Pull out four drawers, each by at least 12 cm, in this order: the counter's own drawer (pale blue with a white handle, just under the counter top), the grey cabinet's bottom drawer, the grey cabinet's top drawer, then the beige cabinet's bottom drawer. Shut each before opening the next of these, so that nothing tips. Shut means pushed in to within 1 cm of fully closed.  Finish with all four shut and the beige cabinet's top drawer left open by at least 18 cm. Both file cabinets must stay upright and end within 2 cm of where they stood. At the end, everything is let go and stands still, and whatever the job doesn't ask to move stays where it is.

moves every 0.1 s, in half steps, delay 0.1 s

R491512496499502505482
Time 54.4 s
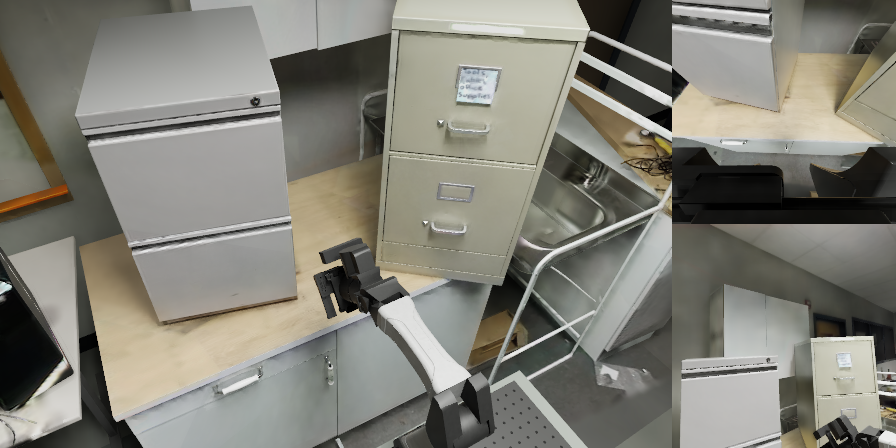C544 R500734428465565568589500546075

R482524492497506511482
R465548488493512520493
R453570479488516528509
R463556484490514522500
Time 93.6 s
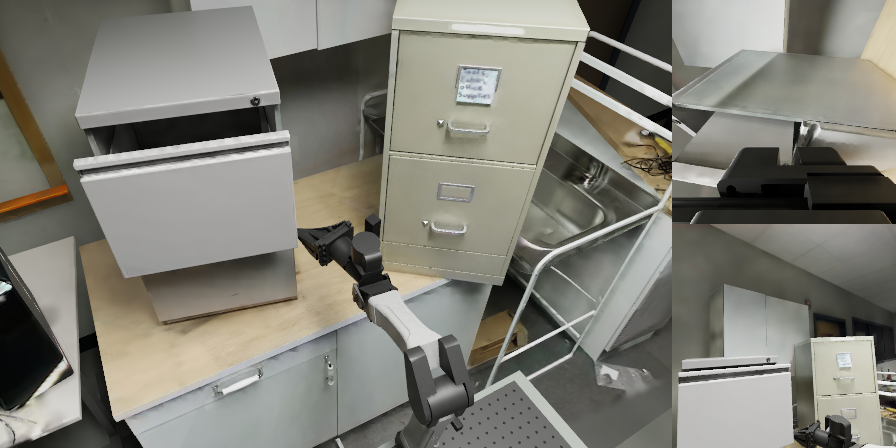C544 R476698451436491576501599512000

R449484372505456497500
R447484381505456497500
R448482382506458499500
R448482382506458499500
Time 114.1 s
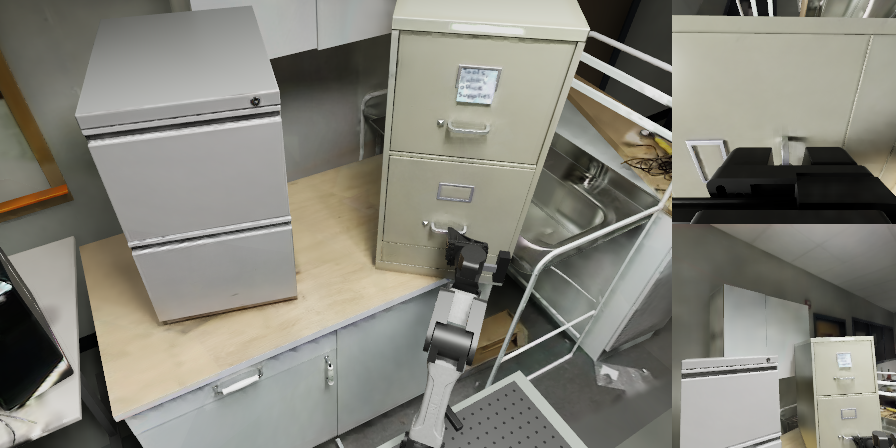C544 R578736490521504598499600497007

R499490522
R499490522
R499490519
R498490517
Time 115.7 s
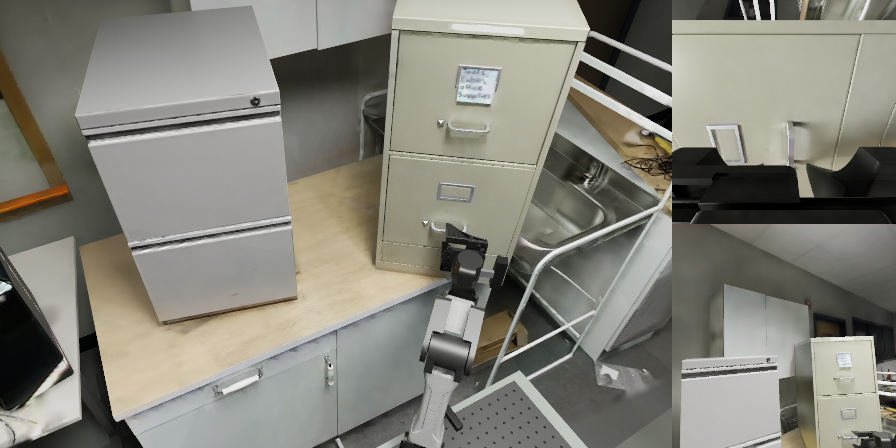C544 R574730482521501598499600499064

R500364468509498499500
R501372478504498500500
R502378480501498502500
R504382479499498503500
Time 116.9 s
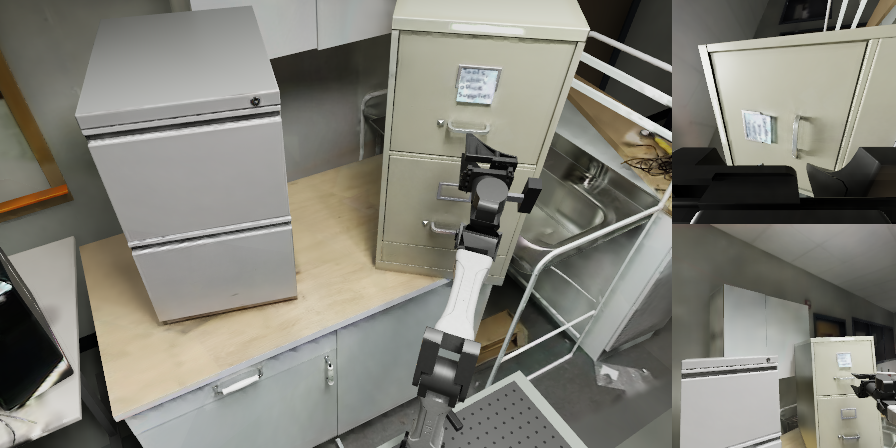C544 R573653474520471594507596528064

R530550587476498510500
R525558583476498510500
R517544562479500508500
R512522541487500505500
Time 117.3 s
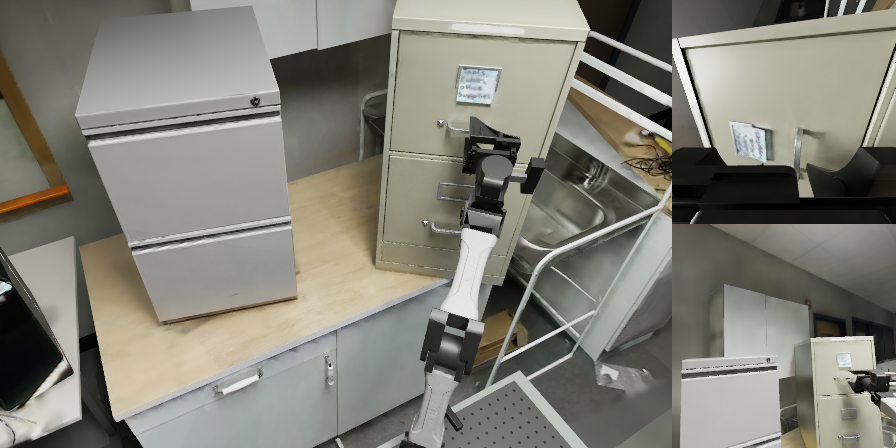C544 R577654487520476595504597523064

R510510524490500503500
R509508520492500502500
R510520517490500503500
R510530517490500503500
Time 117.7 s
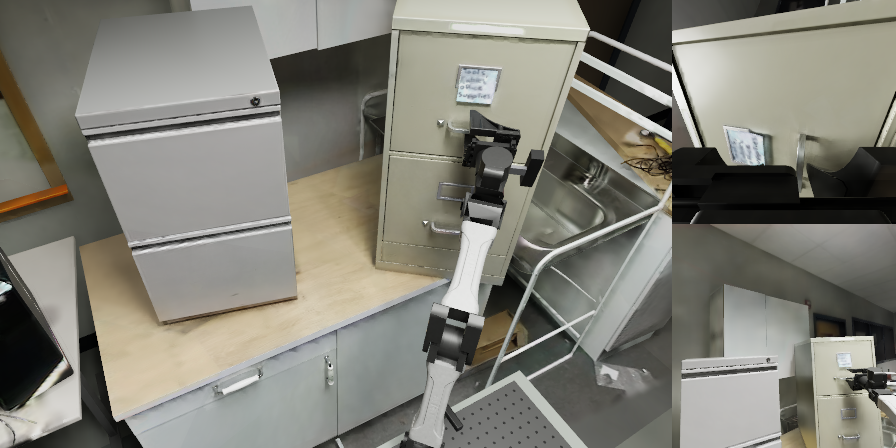C544 R577651490520476595504597524064

R509536516489500504460
R509534516489500504460
R509532516490500503460
R506512506497500499471
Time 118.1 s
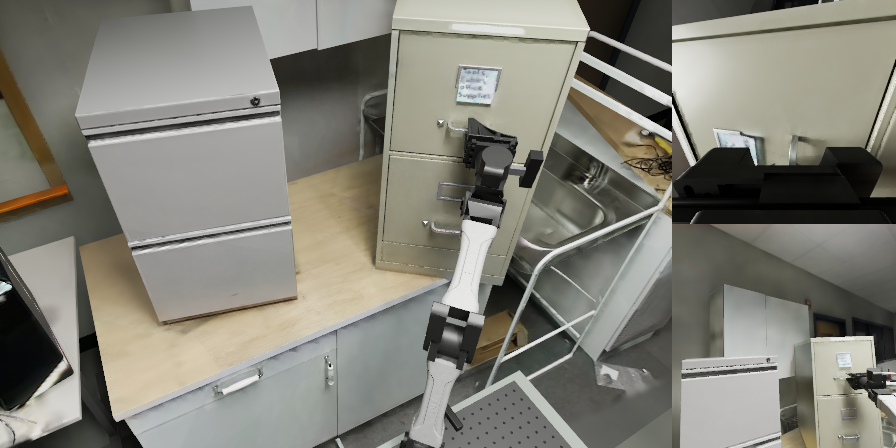C544 R577655492520482596502598518019

R502492496503500498492
R502492496503500498493
R502492496502500499493
R502492496
R501492497
R496494486
R492494475
R489494449
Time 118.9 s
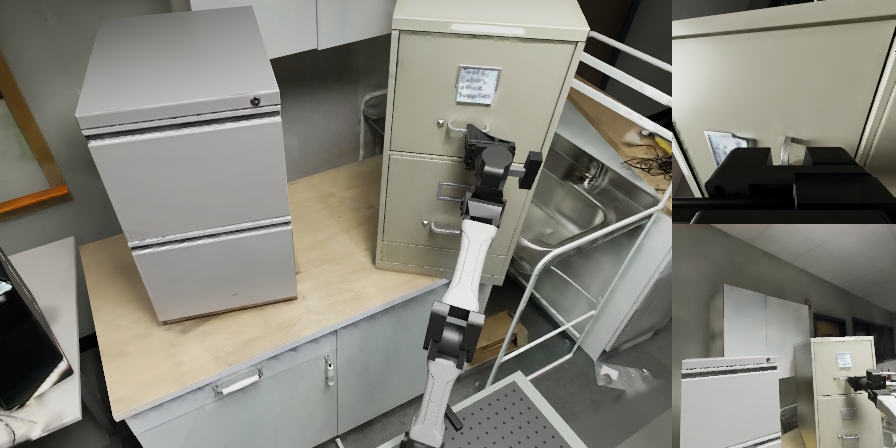C544 R578656492520482596503598518008

R483496422
R479496396
R475498381492498502493
R477498389492498502493
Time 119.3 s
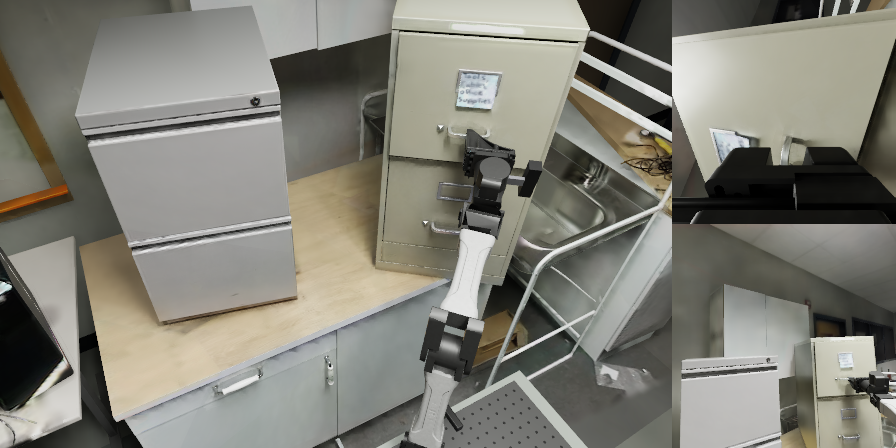C544 R576656485521478595504598522008

R475498390492496502493
R477498393494496501493
R478496399495496503493
R477498393497496502493
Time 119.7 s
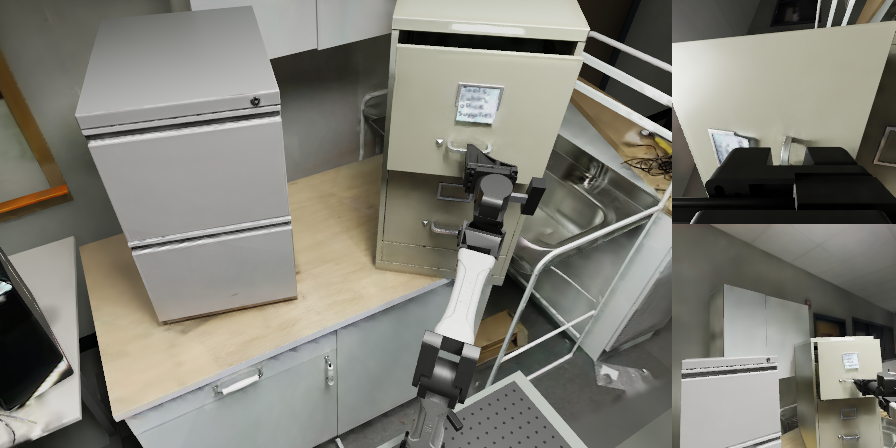C544 R574656471521479596504598520008

R475496390
R477496393
R476498391
R476498396
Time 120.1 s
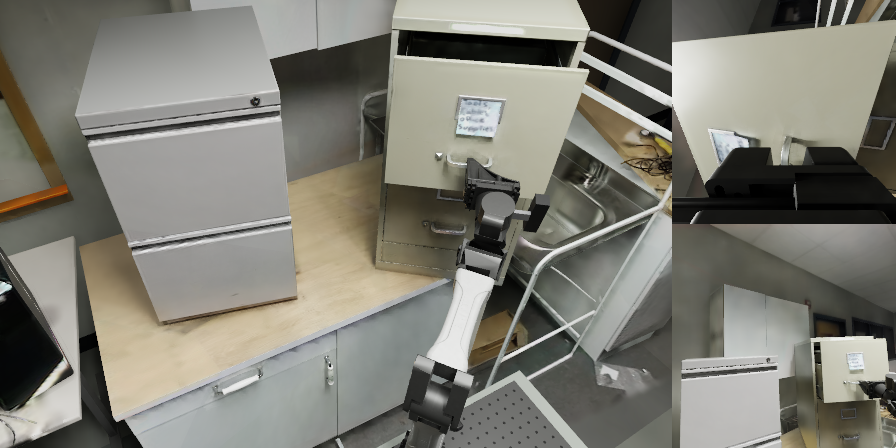C544 R571656457520479596504598520008

R478496402
R481496416
R484496428
R484496437
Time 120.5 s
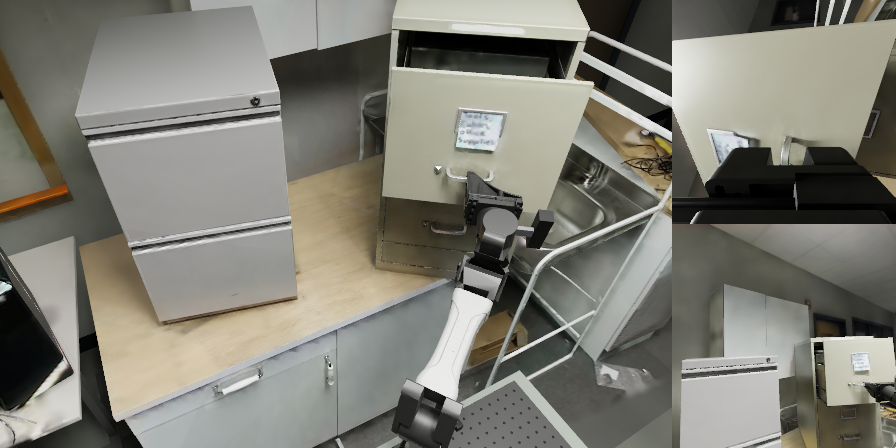C544 R569656446519480596503598519008

R486496444
R486496448
R487496450
R487496454
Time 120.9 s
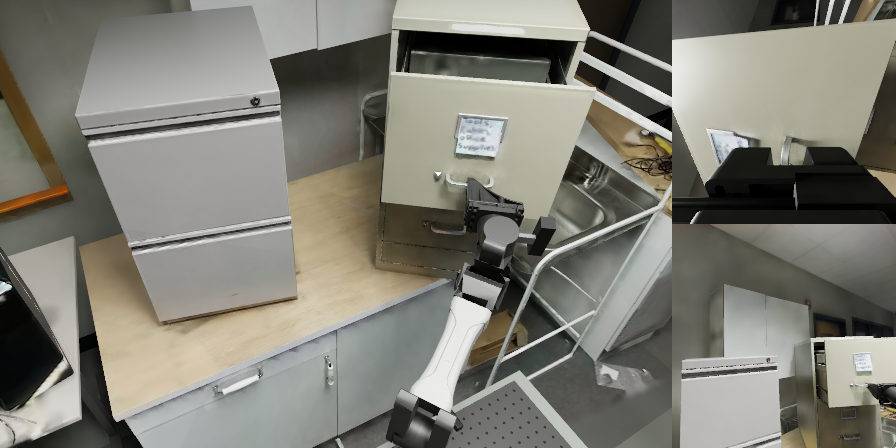C544 R568656443519480596504598519008

R487496454
R487496454
R487496454
R489496458
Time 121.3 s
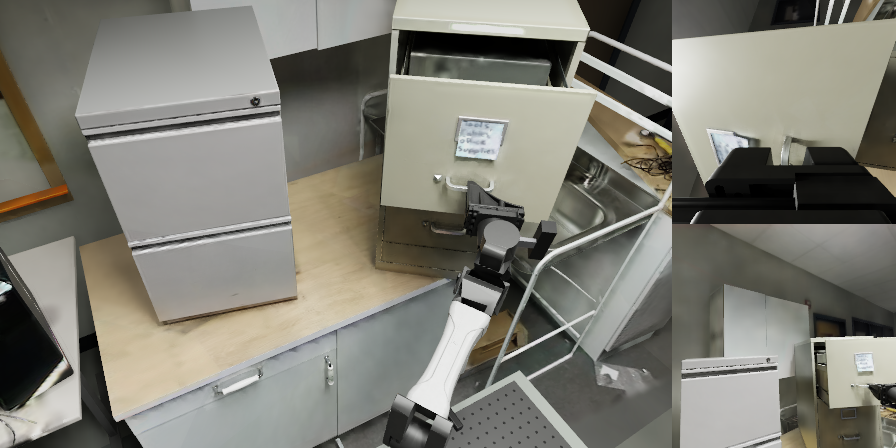C544 R568656440519480596503598519008

R490496462
R490496467
R492496470
R490496471
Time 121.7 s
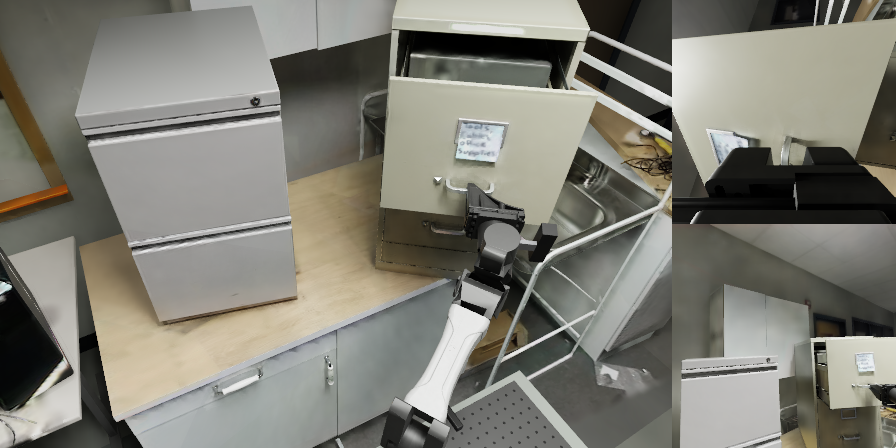C544 R567656439519480596503598519008

R490496471
R490496471
R490496471
R493496481499502503528
R495496491499502503528
R494496490499502503525
R499500494
R498506485497502502509
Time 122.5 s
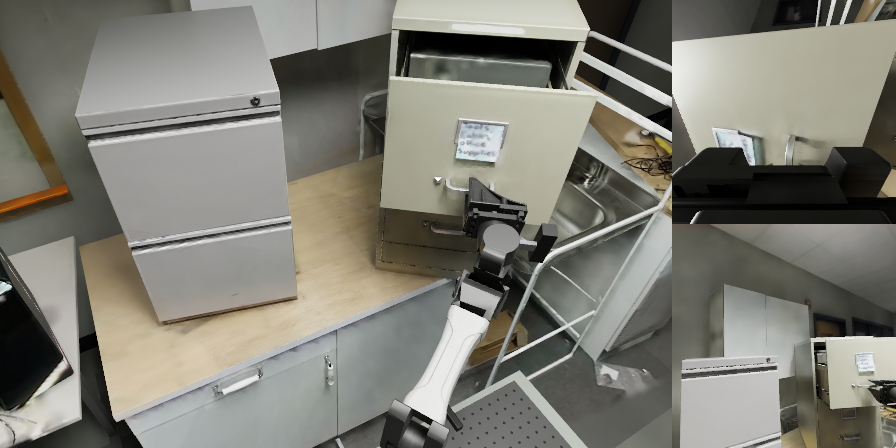C544 R567655438519479596503598521036

R497510474497502502511
R491514457495500503505
R488522447495500503500
R488530456491498505500
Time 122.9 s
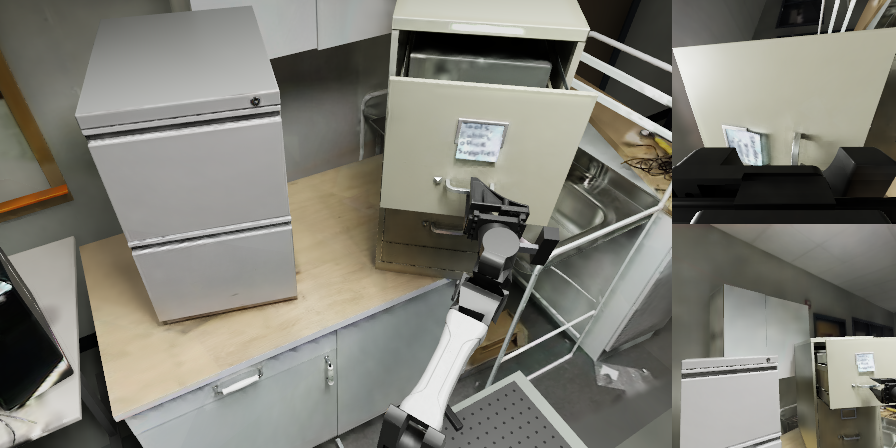C544 R567653434520477595505597523045

R488538468490498506500
R492540479488496507500
R498548485484498509500
R500546488484498509500
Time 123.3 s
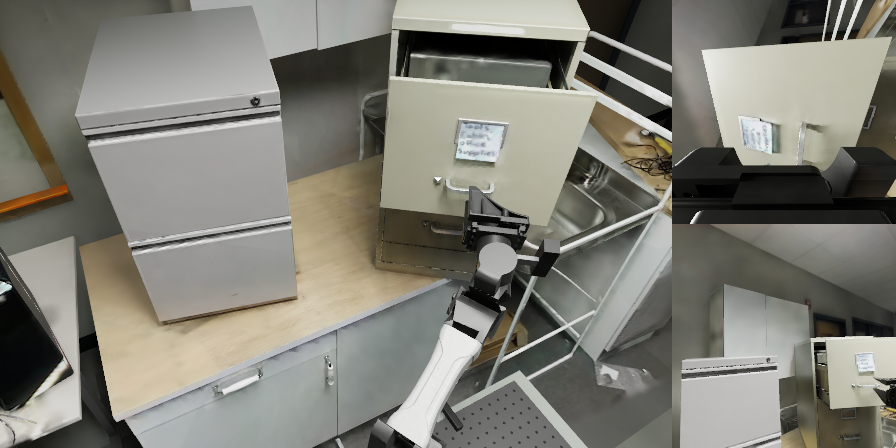C544 R565652426520474594507597525045

R497546488485498511500
R497544488487496510500
R497544488487496510500
R499542491486498508500
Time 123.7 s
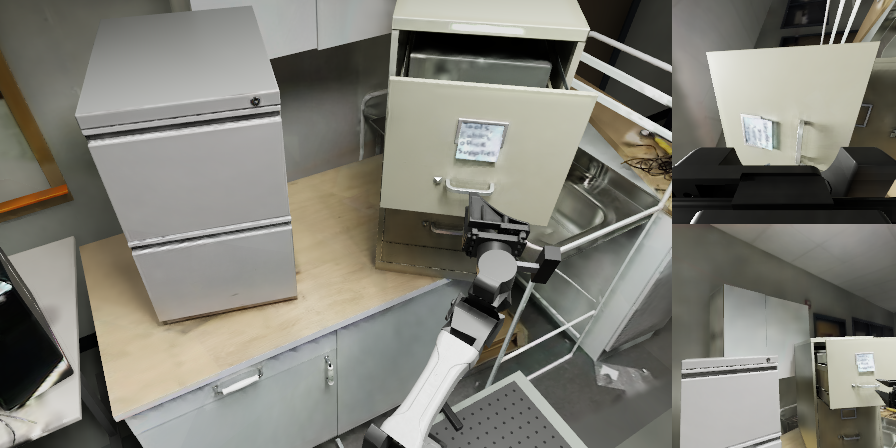C544 R564653424520474595506597525045

R501540497486498508500
R500538500487498510500
R503540505485498511500
R504540507485498511500
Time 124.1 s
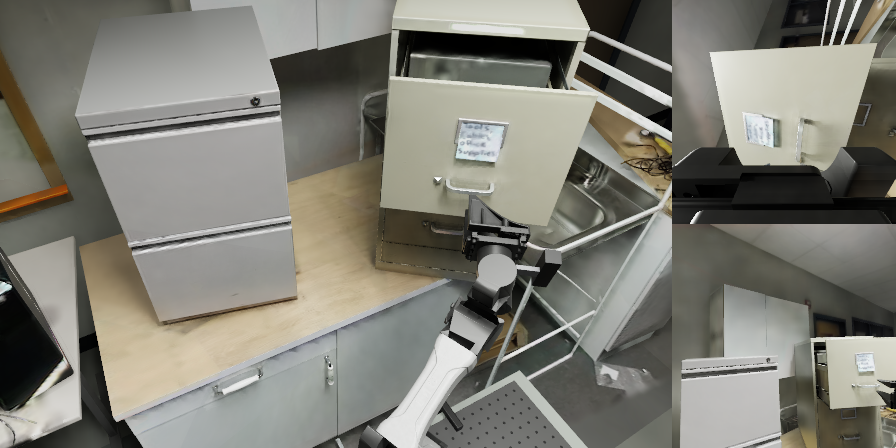C544 R563653422519474595507597525045

R504540507485498511500
R504540507487498510500
R505536504489500509500
R504526502490500506500
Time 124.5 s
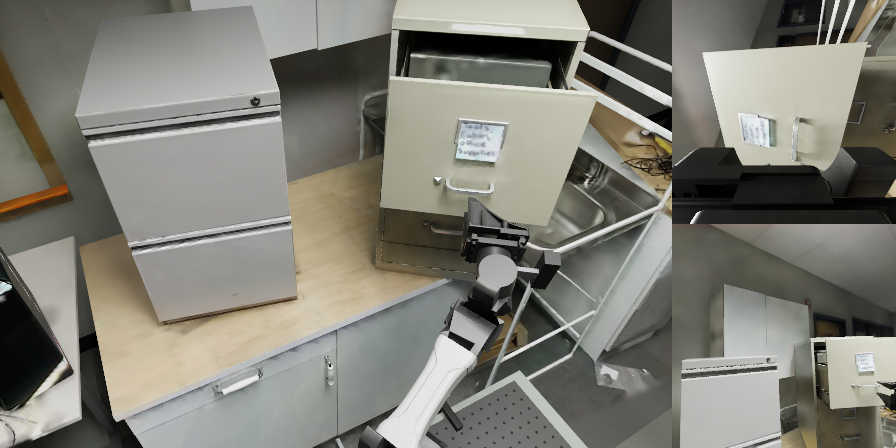C544 R564656423519477595504597522045

R501512502495500503500
hold
R497496499
R497494499
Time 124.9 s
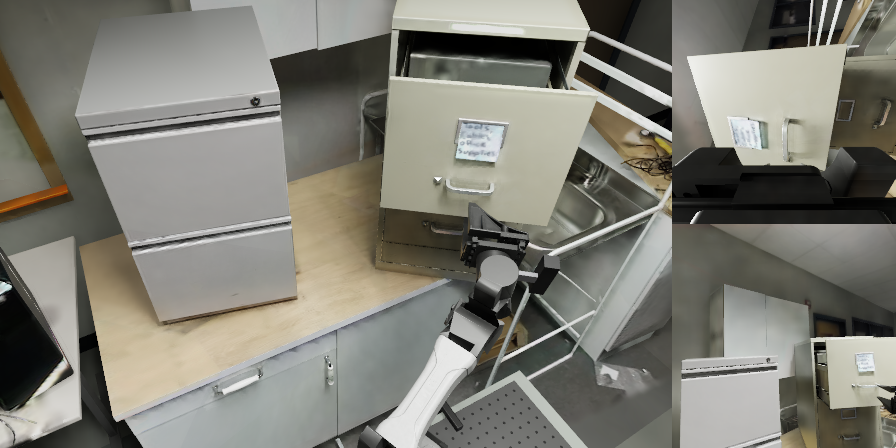C544 R564659423520482596501598519045

R497494499
R499494498
R499494498
R499494498
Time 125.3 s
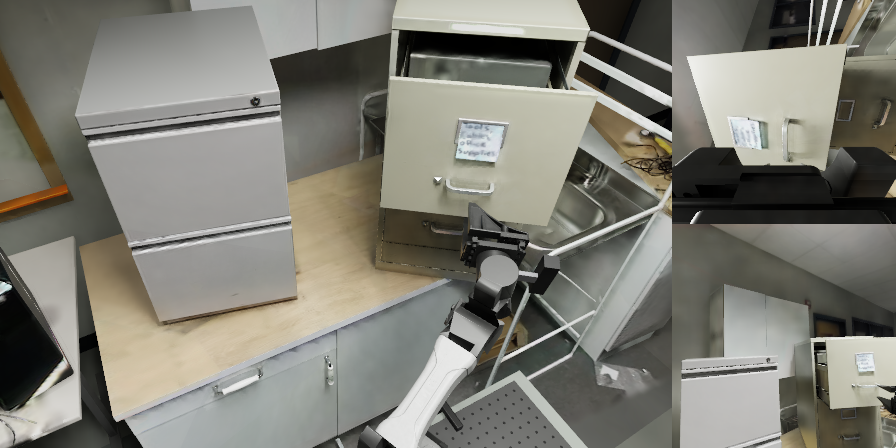C544 R564659423520482596501598519045

R497494499
R499494498
R499494498
R499494498
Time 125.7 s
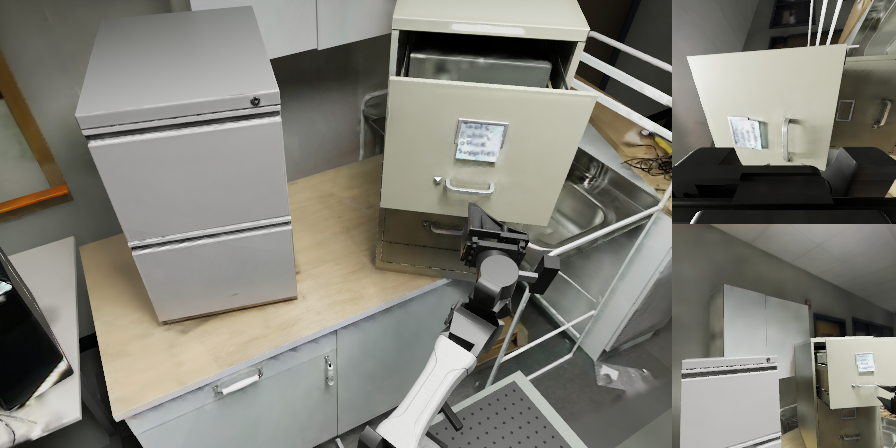C544 R564659423520482596501598519045

R497494499
R499494498
R499494498
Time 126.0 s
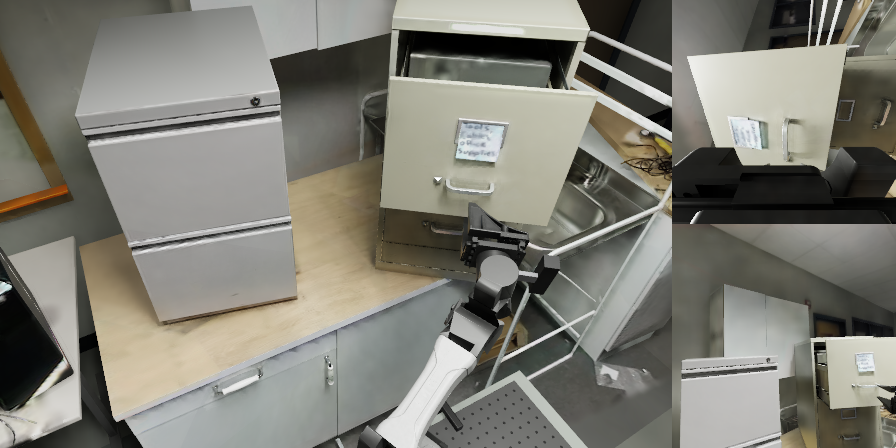C544 R564659423520482596501598519045

done
